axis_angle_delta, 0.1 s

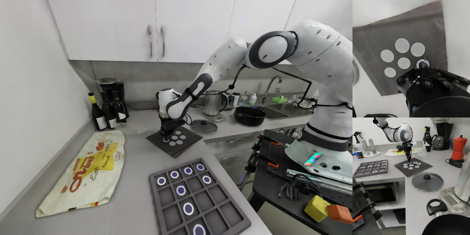R 683 183 20, -1 -1 -100, 40 92 -1, 0. Camera 299 654 498, 49 -74 -46, -83 -56 2

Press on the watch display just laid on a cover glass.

position: 0.7 0.2 -0.6; rotation: 0.40 -0.92 0.05 0.7; gripper: 0.0
